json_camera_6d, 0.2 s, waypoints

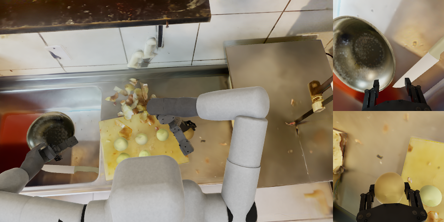R 88 92 1116, 39 36 85, -84 51 16, 60. L -569 210 1336, -19 7 98, 52 85 4, 54. Camera 1476, 0 -36 -93
{"right": {"position": [0.088, 0.092, 1.116], "rotation": [0.375, 0.778, -0.504, -0.843, 0.512, 0.163], "gripper": 0.060}, "left": {"position": [-0.569, 0.210, 1.336], "rotation": [0.833, -0.516, 0.200, 0.520, 0.854, 0.038], "gripper": 0.054}}

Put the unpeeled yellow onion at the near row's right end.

{"right": {"position": [0.059, 0.107, 1.114], "rotation": [0.336, 0.796, -0.503, -0.865, 0.472, 0.169], "gripper": 0.020}, "left": {"position": [-0.570, 0.201, 1.318], "rotation": [0.833, -0.516, 0.199, 0.519, 0.854, 0.042], "gripper": 0.054}}
